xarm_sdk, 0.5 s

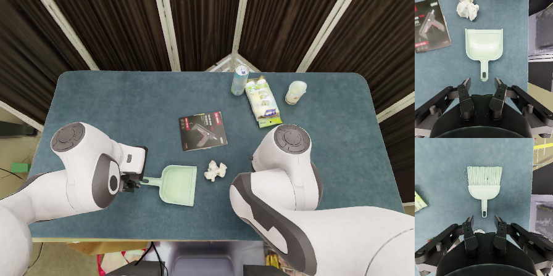R 391 -161 111, 0 0 -100, -99 12 0, 52. L 377 225 112, -1 -13 -99, -100 3 0, 60. Camera 228 -4 838, 37 1 -93, 4 -100 0
right.set_servo_cartesian([391.1, -161.1, 110.7, 179.9, 0.2, -96.7])
right.set_gripper_position(519)
left.set_servo_cartesian([376.9, 225.4, 112.3, 179.7, -7.8, -91.6])
left.set_gripper_position(599)

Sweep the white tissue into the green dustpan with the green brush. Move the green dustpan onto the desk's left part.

right.set_servo_cartesian([386.9, -171.8, 40.4, 179.9, 0.1, -96.7])
right.set_gripper_position(520)
left.set_servo_cartesian([374.6, 212.3, 50.5, 179.7, -7.9, -91.6])
left.set_gripper_position(600)
